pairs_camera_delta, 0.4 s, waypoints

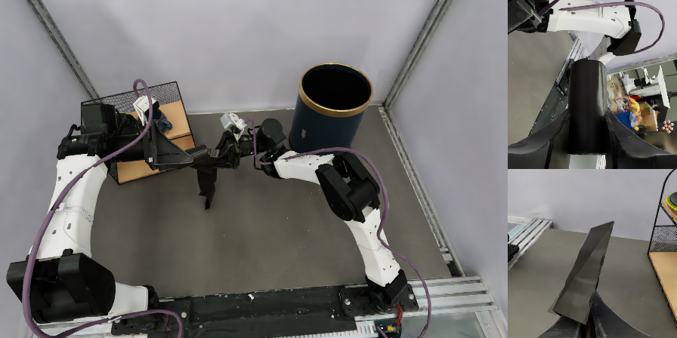R -133 -15 774, -92 23 -31, -37 -76 54, 3. L -147 -25 627, 97 -12 21, 19 -16 -97, 27. Camera 858, 0 -55 -84

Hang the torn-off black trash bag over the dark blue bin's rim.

R: position x=+17 y=-15 z=-11 rotation rx=+0.5 ry=+3.9 rz=+2.0 grip=-3 | L: position x=-13 y=+6 z=+16 rotation rx=+4.1 ry=-6.5 rz=-2.5 grip=-27
